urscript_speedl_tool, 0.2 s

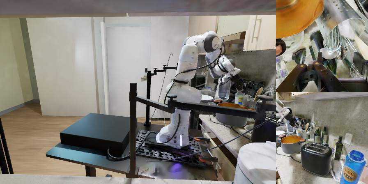R 888 267 1172, 60 78 -18, 63 -32 70, 58. Camera 687, 0 23 97, 100 0 0

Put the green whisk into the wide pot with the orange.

speedl(in_tool([-0.001, 0.001, 0.150, -0.09, 0.01, 0.06]), a=5)
rq_move(87)
